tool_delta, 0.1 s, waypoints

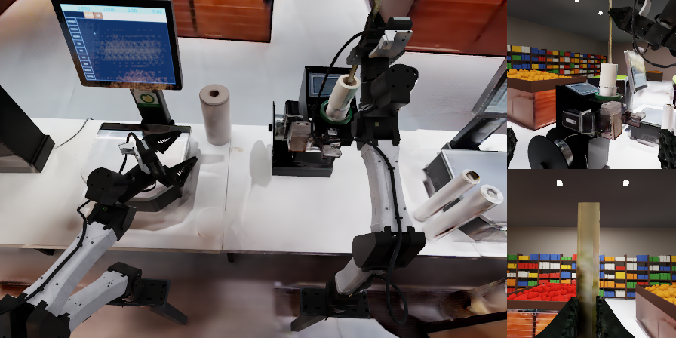R 270 327 612, -1 -50 87, 100 0 1, 14. L -153 547 423, 80 -30 52, 54 -1 -84, 94. Camera 1000, 2 83 55, 100 -3 0

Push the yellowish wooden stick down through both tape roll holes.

R496499495500503500487 L499499500500500500501
